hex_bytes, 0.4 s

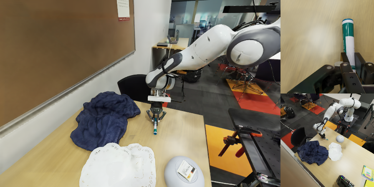R 96 583 528, -7 79 -61, -99 0 12, 16. Camera 604, 0 55 84, 100 1 0

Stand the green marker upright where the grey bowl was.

8B67706707A270F4FEFFF
